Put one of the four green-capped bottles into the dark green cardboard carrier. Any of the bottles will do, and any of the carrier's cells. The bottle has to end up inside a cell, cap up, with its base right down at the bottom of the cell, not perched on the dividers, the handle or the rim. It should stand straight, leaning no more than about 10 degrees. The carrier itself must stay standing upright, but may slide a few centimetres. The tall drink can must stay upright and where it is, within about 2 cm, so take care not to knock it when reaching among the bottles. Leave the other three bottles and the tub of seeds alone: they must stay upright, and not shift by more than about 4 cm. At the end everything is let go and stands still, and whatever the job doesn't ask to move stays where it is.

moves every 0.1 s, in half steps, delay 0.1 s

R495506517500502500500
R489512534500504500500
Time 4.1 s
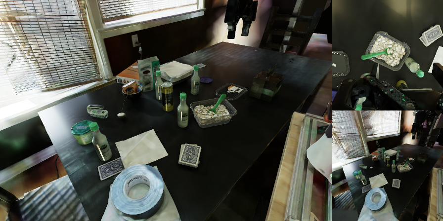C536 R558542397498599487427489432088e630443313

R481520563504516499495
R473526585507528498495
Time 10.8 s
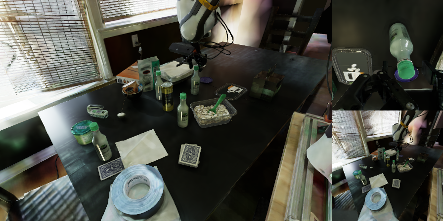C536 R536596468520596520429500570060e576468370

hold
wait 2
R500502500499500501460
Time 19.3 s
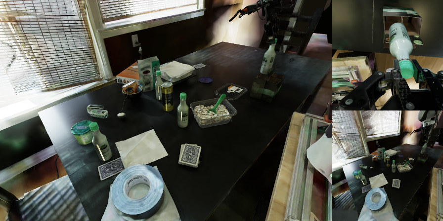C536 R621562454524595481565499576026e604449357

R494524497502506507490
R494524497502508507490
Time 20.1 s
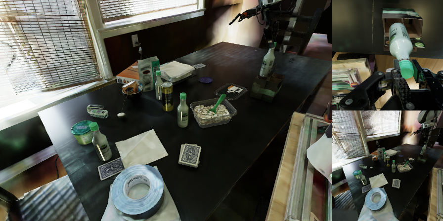C536 R621566454524595481566499575026e603450358

R494504500500504506490
R496502501
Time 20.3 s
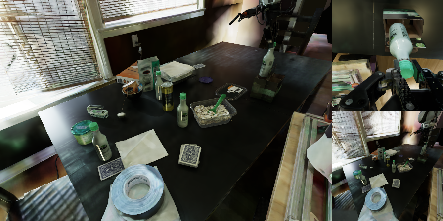C536 R621566454522596480567500574026e603450358

R496502501
R496502501
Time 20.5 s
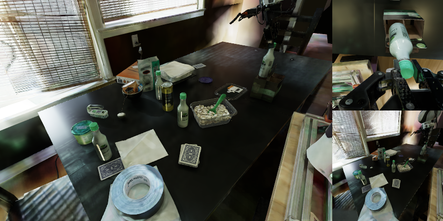C536 R621566454521596480568500573026e604450358

hold
hold
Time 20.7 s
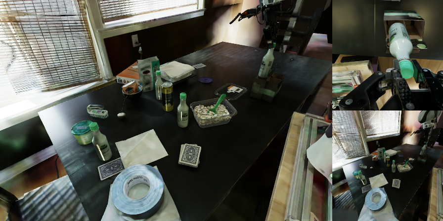C536 R621566454521596480568500573026e604450358

hold
hold
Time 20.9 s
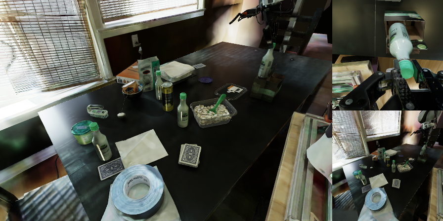C536 R621566454521596480568500574026e604450358

hold
R506498497
R507498493
R507498493
R504498493
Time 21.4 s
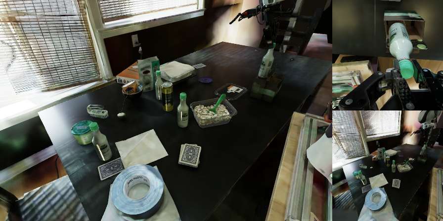C536 R621566454521596480568501573026e604450358

R503498494
R501498493
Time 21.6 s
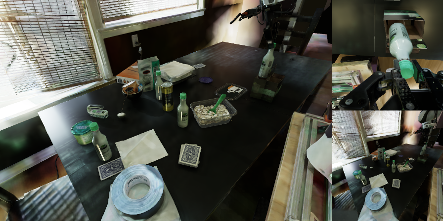C536 R621567453521596480568501574026e604450358

R501498493
R501498493
R503498494
R501496496
R501496496
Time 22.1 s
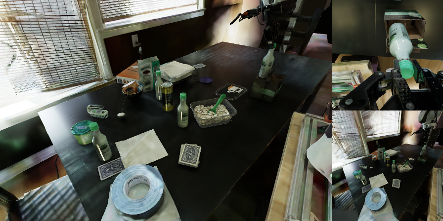C536 R621567453521596480568501574026e604450358

R501496499
R501496499
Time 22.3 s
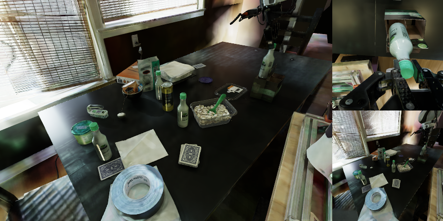C536 R621567453520596480568501574026e604450358

hold
hold
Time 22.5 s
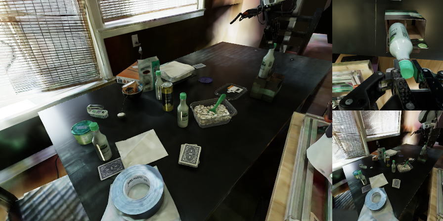C536 R621566453520596480568501574026e604449358

hold
hold
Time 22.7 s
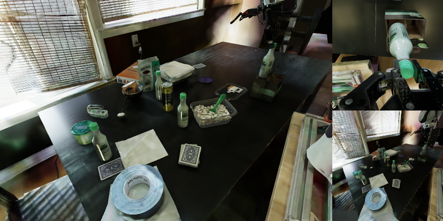C536 R621566453520596480568501574026e604449358

hold
hold
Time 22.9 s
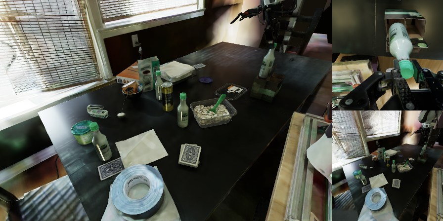C536 R621566453521596480567501574026e604449358

hold
hold
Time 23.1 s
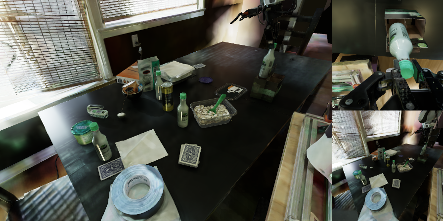C536 R621566453521596480567501574026e604449357

hold
R500508500
R501516499
R501526499
R501532499
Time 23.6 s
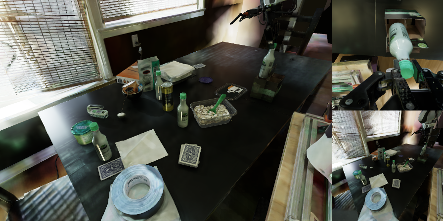C536 R621567452521596481567501574026e604449358

R500540500
R500548503
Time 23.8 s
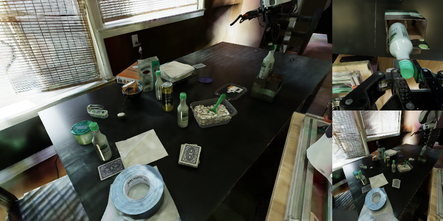C536 R622569452521596481567500574026e604449358

R499560504
R497570506
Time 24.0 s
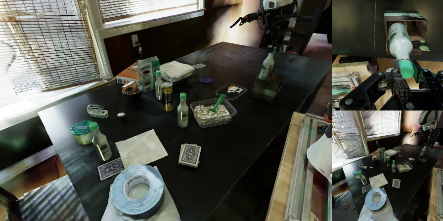C536 R622572452521596481567500575026e603450359

R494576506
R492580506499502501490
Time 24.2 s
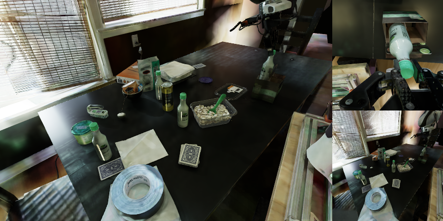C536 R622575452522596481566499575026e602451360

R489578506
R489572506
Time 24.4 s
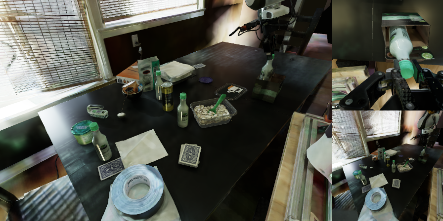C536 R622581451523596482566498575026e600453363

R489560506
R490550507
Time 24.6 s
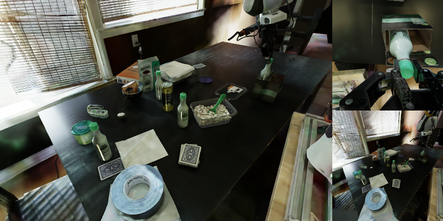C536 R622586451524595481566498575026e599454365

R492542509
R493538507
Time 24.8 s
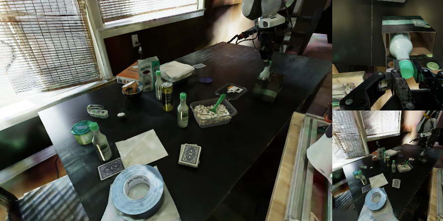C536 R622588451524595481566498575026e598455366

R493536507
R494530506
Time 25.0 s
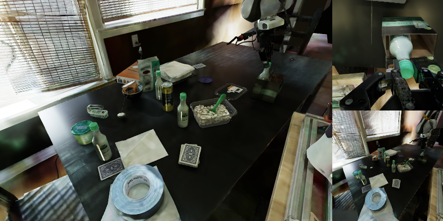C536 R622589452524595482566498575026e598456367

R493530504
R493532504497502506490
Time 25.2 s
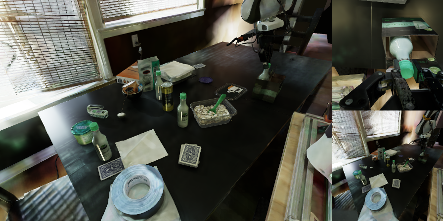C536 R622591452524595482566498575026e597456368

R493534504497502506490
R493530504497502506490
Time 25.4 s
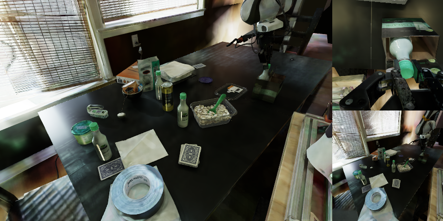C536 R622592452524595481566498575026e597457368

R494524506497502506490
R494520506497502506490
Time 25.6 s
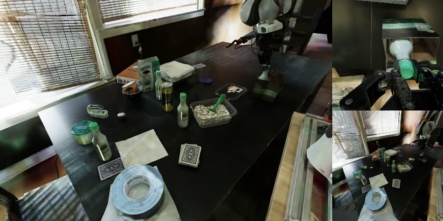C536 R622593451524595481566498575026e597457369

R493516507499502507490
R493516507500502506490
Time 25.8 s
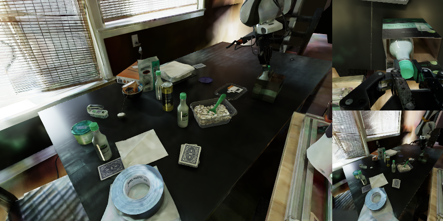C536 R622593451524595481565498576026e597457369

R493514507500504506490
R496514507
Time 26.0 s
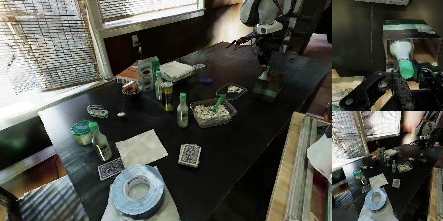C536 R621593452523595481566499575026e597458369

R497510506
R499504507
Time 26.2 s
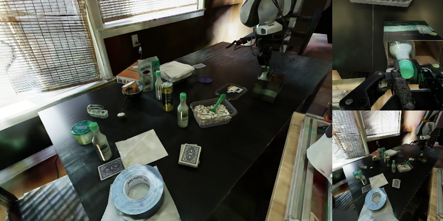C536 R621594451522596481567500575026e597458370

R499500507
R499498504
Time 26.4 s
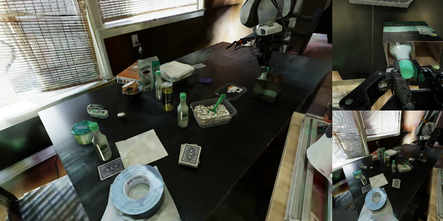C536 R621595452521596481567500574026e597458370

hold
hold
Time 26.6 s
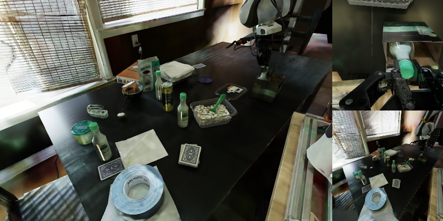C536 R621595453521596481567500575026e597459371

hold
hold
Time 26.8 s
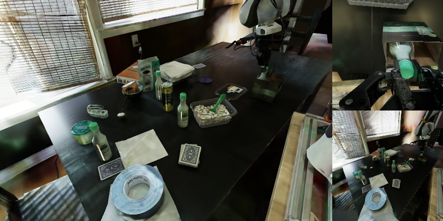C536 R621595453521596481567500575026e597459371

R500498497497500500534
R500498497497500500534
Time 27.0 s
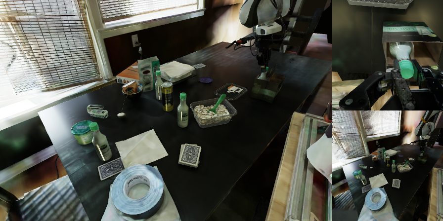C536 R621595453521596481567500575026e597459371

R500498497497500500534
R501498496497500500526
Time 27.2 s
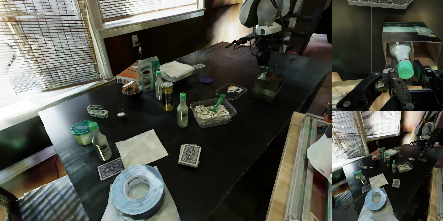C536 R621595453521596481567500575043e597459371

R501500493497500500517
R501500496497500500509
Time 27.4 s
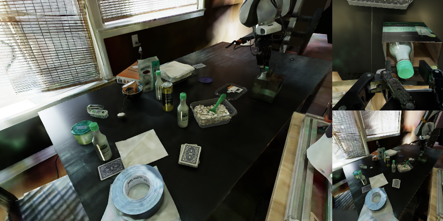C536 R621595453522596481567500575060e597459371

R501482496
R501466496
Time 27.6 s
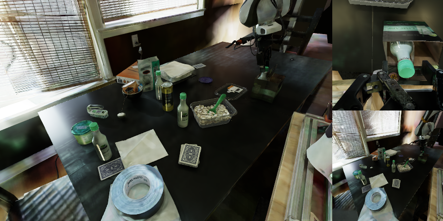C536 R621594452522596480567501575060e597459371

R500428494
R501396490
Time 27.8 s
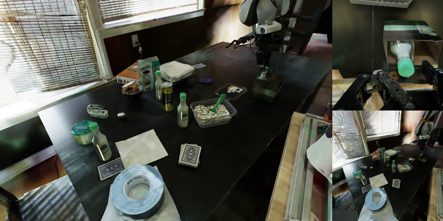C536 R621592453521595479567501574060e597458370

R503376486
R501370482
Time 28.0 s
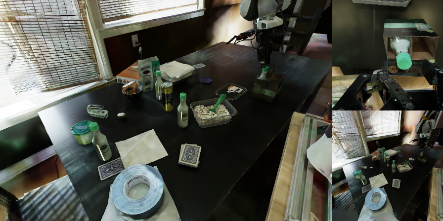C536 R620585453520596479567502574060e599455367

R501392479
R503416480
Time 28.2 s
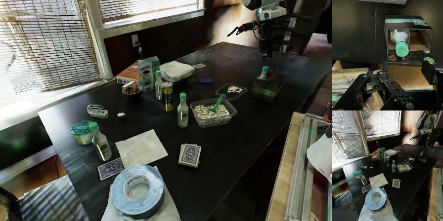C536 R620576452519596479567503574060e601452362

R504450482503500494500
R505474486503500494500
